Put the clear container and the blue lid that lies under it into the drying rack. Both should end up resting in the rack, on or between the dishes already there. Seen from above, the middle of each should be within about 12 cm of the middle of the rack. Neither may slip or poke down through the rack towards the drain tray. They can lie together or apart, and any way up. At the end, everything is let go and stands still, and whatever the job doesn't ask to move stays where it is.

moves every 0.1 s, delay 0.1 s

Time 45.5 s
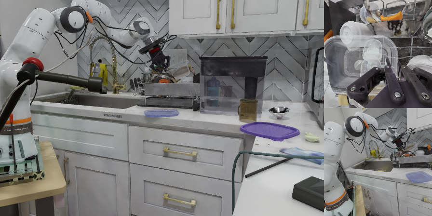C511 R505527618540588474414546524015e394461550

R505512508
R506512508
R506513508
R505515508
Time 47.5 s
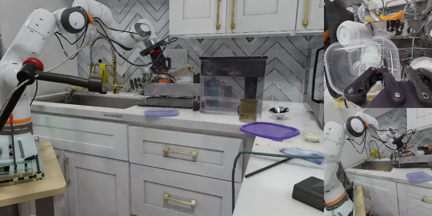C511 R505529617539589475414545524027e394461549

R465443478
R467454464
R469469456
R473481452
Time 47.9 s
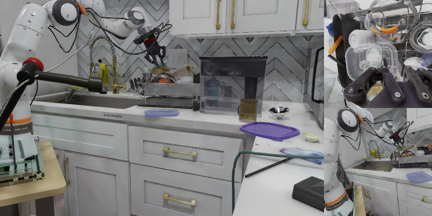C511 R498513613540588475414546524027e387453544

R477491450500499503500
R480495451502498504500
R482497452504498505500
R484498452505498505500
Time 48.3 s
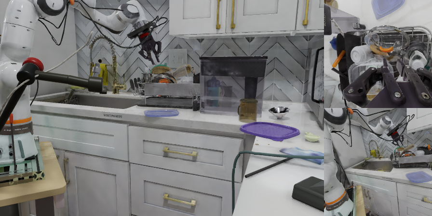C511 R491509598537589474413543524027e378445535

R486499452506497506500
R487500454506497506500
R487501454506497506500
R488502455507496506500
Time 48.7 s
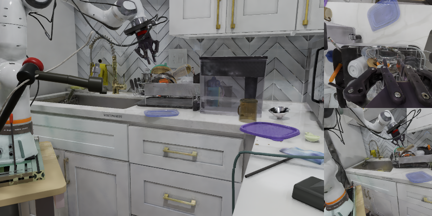C511 R487508583530593477410535524027e370441527

R488502456507496507500
R489504456507496507500
R490506457508497507500
R490507458508497507500
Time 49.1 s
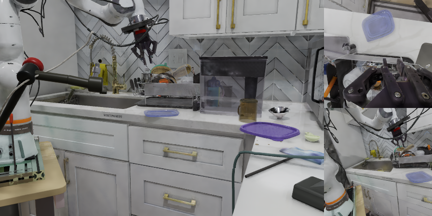C511 R482510569522596483406525524027e364439520

R491511460508497507500
R492515461507496506500
R493517463507496506500
R495525469507497506500
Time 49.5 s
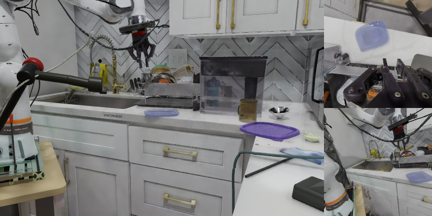C511 R478514555513599488404515523027e360438516

R497532474507497506500
R499535479507497505500
R502540488507497504500
R505543495506498504500
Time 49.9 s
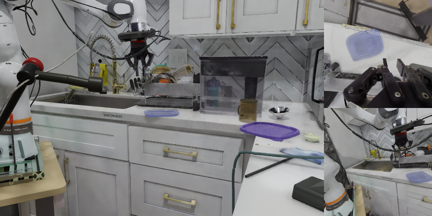C511 R475523546504600494402506521027e359437514

R507545500505498504500
R510548503504499503500
R512549503503499501500
R513546503
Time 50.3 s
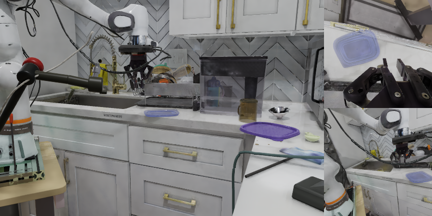C511 R473537545499600498402499520027e362438515

R512533502
R512527502
R512521501
R512519501
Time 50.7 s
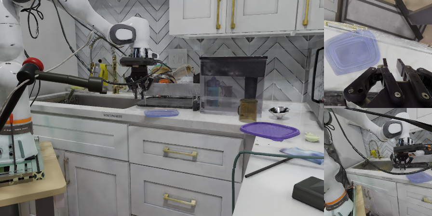C511 R473549545498600498402498519027e367439516

R512518501
R512516501
R512513501
R512511501
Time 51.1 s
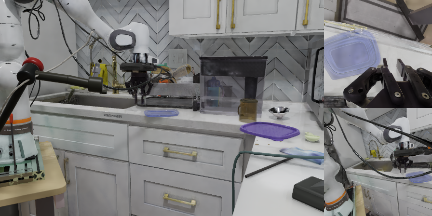C511 R473554545498600498402498519027e369439517

R512510501
R513510501
R513510501
R513507501
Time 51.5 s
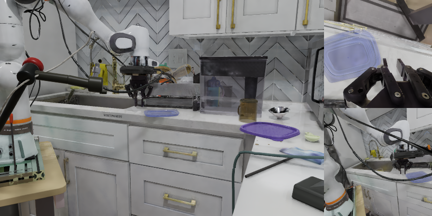C511 R473557545498600498402498519027e370440518

R512505501
R512502501
R512501501
R512500501
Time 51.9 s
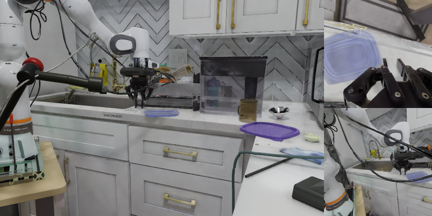C511 R473558545498600498402498519027e371440518

R512500501
R510500501
R508500501
R506500502
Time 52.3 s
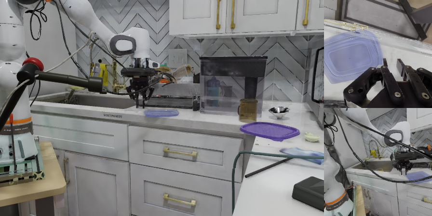C511 R475559545500600500402500519027e371440518

R505499503
R503499503
R501499502
hold
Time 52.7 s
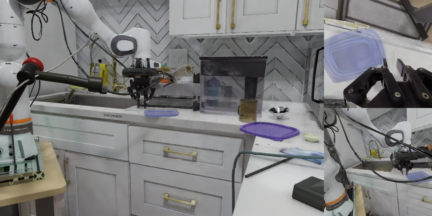C511 R476559545500600500402500519027e372440519

hold
hold
hold
hold
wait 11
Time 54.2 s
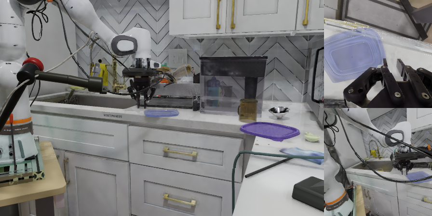C511 R476559545500600500402500519027e372440519

R500502501500501500500
R501505502501502500500
R501506503
R501509502
R501512501
R501513501
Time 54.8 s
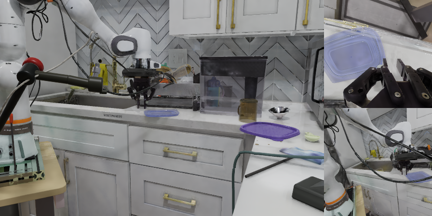C511 R476559546499600500402499520027e373440519

R502513501
R503512501
R503511501
R504511501
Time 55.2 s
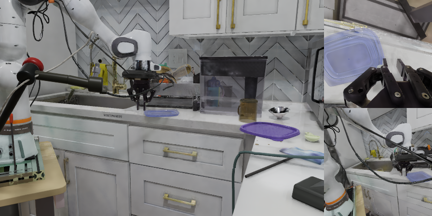C511 R475561546498600500402498520027e374441519

R505511501
R505512501
R504512501
R504513501
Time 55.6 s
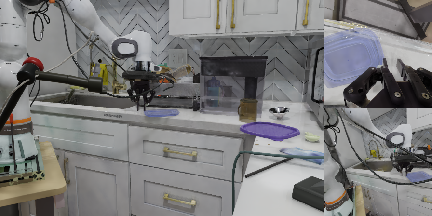C511 R475562546498600500402498520027e374441520

R503515501
R503515501
R503514501
R503511501
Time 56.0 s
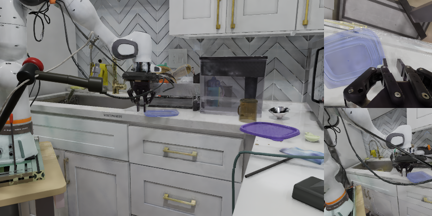C511 R475563546497600500402498520027e375441520

R504508501
R500500500500500500500
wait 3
R500500500500500500474
R500500500500500500474
